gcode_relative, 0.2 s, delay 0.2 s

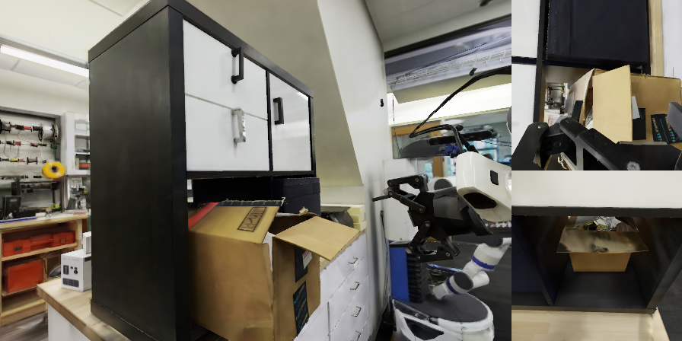R 459 -13 275, 86 -45 -25, -28 1 -96, 88. Camera 389 529 370, 57 -82 4, -82 -57 -4

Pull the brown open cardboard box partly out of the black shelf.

G91 G1 X0.0 Y0.0 Z0.4 A0.0 B0.0 C0.0 S88.2
